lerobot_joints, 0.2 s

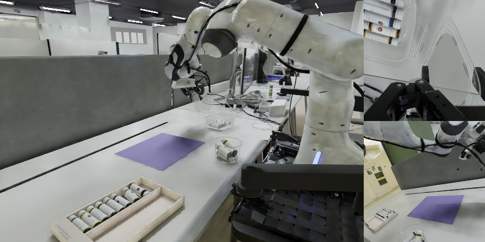R joints 13 64 -55 -81 25 132 49, 643 -414 159, -10 -48 -87, 99 6 -14, 56. Camera 20 758 417, 50 -82 -28, -85 -52 0
{"j1.pos": 13.4, "j2.pos": 64.5, "j3.pos": -55.4, "j4.pos": -80.9, "j5.pos": 25.5, "j6.pos": 131.9, "j7.pos": 49.1, "grip.pos": 63}

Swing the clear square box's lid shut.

{"j1.pos": 12.4, "j2.pos": 55.7, "j3.pos": -54.9, "j4.pos": -86.9, "j5.pos": 31.2, "j6.pos": 126.7, "j7.pos": 50.5, "grip.pos": 63}
